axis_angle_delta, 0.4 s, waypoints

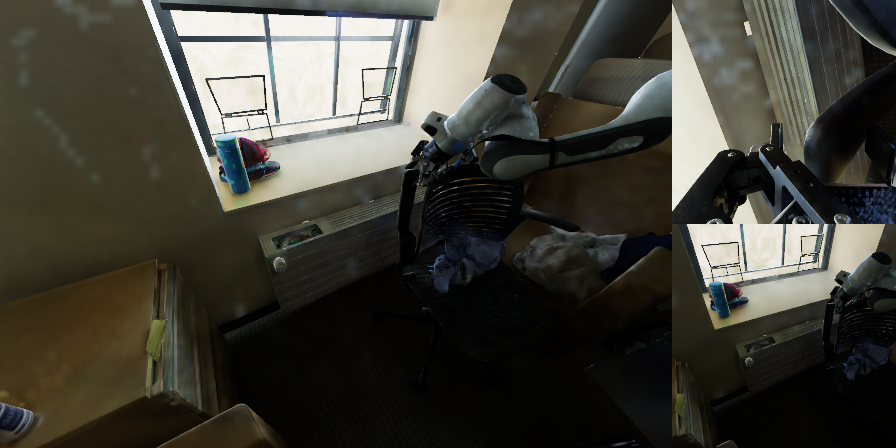R 744 502 410, 49 19 -85, -86 -1 -50, 63. Camera 113 873 783, 75 -14 -65, -17 -98 1

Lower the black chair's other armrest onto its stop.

position: -2.8 -0.2 -0.3; rotation: -0.45 0.60 0.67 1.0; gripper: 6.3
